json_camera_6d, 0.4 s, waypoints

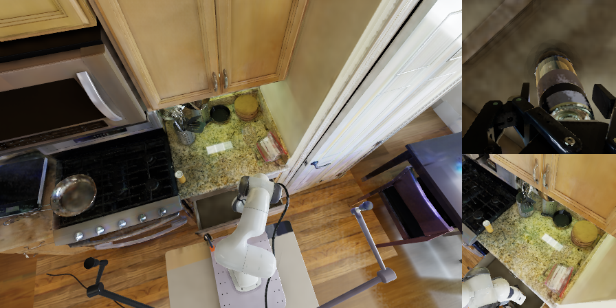R 169 373 1726, 4 34 94, -92 -36 17, 77. Camera 1400, 0 -44 -90
{"arm": {"position": [0.169, 0.373, 1.726], "rotation": [-0.396, 0.867, -0.302, -0.918, -0.361, 0.166], "gripper": 0.077}}

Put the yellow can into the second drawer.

{"arm": {"position": [0.171, 0.306, 1.591], "rotation": [-0.395, 0.866, -0.306, -0.918, -0.358, 0.172], "gripper": 0.078}}
